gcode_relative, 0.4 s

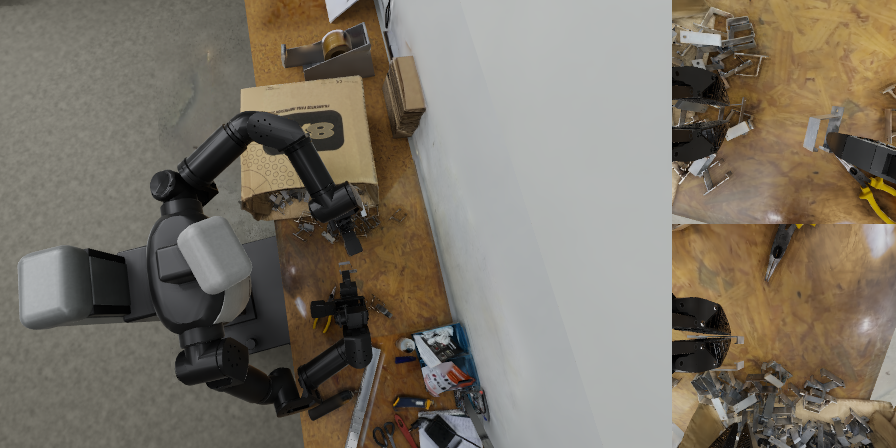R 397 -70 98, 8 60 -80, 10 79 60, 2. L 415 73 140, -2 -5 -100, -99 -11 2, 15. Camera 335 -191 1377, 6 24 -97, 97 -26 0

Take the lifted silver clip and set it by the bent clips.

T1 G91 G1 X9.9 Y-64.9 Z-26.5 A-27.8 B3.7 C-0.5 S0.0
T2 G91 G1 X16.1 Y25.7 Z-41.4 A14.2 B0.0 C7.0 S12.0
